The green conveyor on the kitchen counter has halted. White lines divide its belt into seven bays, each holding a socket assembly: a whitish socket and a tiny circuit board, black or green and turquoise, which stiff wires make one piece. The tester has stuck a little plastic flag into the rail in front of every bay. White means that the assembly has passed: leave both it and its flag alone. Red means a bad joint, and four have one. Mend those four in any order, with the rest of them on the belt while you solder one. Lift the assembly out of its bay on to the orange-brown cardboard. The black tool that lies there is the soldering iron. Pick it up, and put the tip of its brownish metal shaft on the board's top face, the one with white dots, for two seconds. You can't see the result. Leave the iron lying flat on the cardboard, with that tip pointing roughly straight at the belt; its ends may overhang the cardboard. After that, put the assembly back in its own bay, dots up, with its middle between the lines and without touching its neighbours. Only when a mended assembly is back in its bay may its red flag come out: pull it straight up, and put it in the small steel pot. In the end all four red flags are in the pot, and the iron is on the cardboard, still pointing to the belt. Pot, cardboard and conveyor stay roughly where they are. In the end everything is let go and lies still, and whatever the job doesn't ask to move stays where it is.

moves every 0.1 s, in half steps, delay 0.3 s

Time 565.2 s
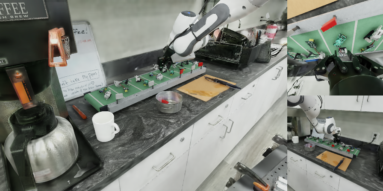C530 R530591488479589540412500453056e607489376

R502446498
R521416479493484495500
R544394455484470490500
R574416427475452483500
R597444405471440480500
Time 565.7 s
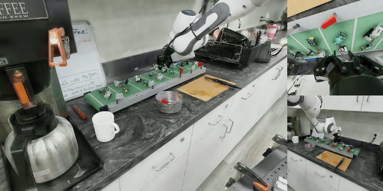C530 R530587489478589541412500452055e609487375

R605476390471438478500
R602498382472438478500
R579504393477452481500
R561500408484464486500
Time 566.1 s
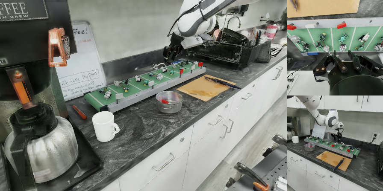C530 R543576481479595523429502429055e618479372

R536496430489478494500
R520492446492488497500
R512492460492494499500
R509490466494496501500
